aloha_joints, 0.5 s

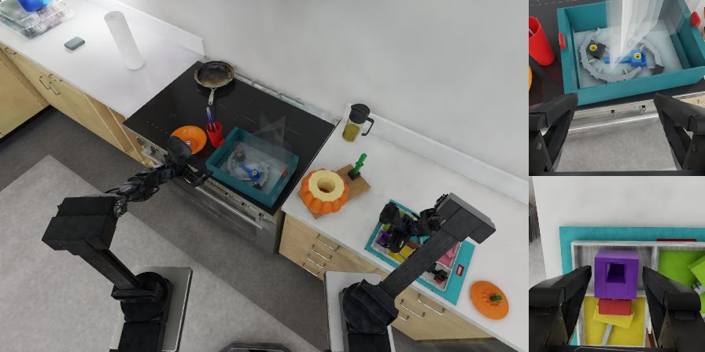R joints -44 37 31 35 29 -132, 271 -475 36, 14 23 -96, 84 -55 -1, 51. L joints 2 6 40 -92 34 123, 427 208 250, 61 -51 -60, -64 -77 0, 78. Camera -99 -23 1082, 51 2 -86, 5 -100 1
[0.041, 0.113, 0.699, -1.614, 0.590, 2.154, 1.00, -0.768, 0.641, 0.534, 0.613, 0.514, -2.306, 0.66]

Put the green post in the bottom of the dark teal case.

[0.041, 0.113, 0.699, -1.614, 0.590, 2.154, 1.00, -0.758, 0.488, 0.525, 0.636, 0.665, -2.214, 0.67]
